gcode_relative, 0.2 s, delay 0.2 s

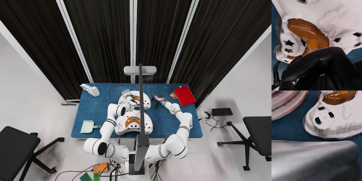R 530 -180 18, -20 61 -77, 97 24 -7, 75, tips -19 81 133, -29 142 144, -35 81 101, -52 80 94, -58 82 63. L 575 49 75, 19 -54 -82, 91 40 -6, 57, tips 11 84 133, 24 130 148, 29 81 93, 42 77 76, 60 72 74. Camera -174 23 1278, 56 -1 -83, 1 -100 2

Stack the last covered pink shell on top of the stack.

T1 G91 G1 X0.0 Y0.0 Z0.0 A0.0 B0.0 C0.0 S80.1
T2 G91 G1 X-8.6 Y10.2 Z1.7 A-2.9 B-1.5 C-6.4 S67.0
T2 M100 (index) -0.1 1.3 0.2
